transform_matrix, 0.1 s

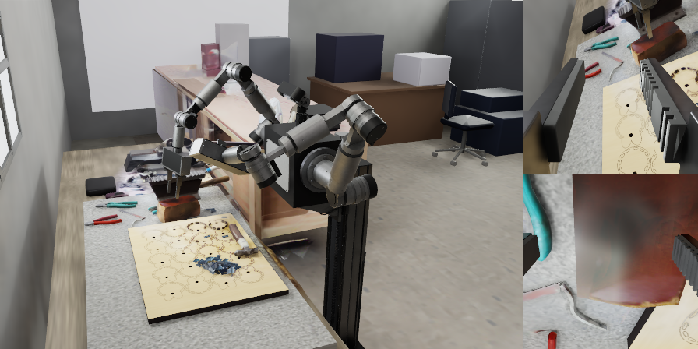R 515 -287 103, 17 6 -98, -30 95 0, 67. L 490 200 388, 16 -92 -35, -88 2 -47, 28. Base. Head 0 51. Camera 790 1516 835, -32 -88 -34, -94 34 0
right matrix: -0.937 -0.303 0.173 0.515 -0.298 0.953 0.057 -0.287 -0.182 0.002 -0.983 0.103; gripper: 0.067
left matrix: -0.440 -0.883 0.162 0.490 -0.382 0.021 -0.924 0.200 0.812 -0.469 -0.347 0.388; gripper: 0.028
base: 0.000 0.000 0.000
head: -0.001 0.899

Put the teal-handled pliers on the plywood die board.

right matrix: -0.950 -0.292 0.106 0.533 -0.294 0.956 -0.005 -0.310 -0.100 -0.036 -0.994 0.112
left matrix: -0.439 -0.884 0.163 0.490 -0.383 0.020 -0.923 0.200 0.813 -0.468 -0.348 0.388; gripper: 0.026
head: 0.000 0.897
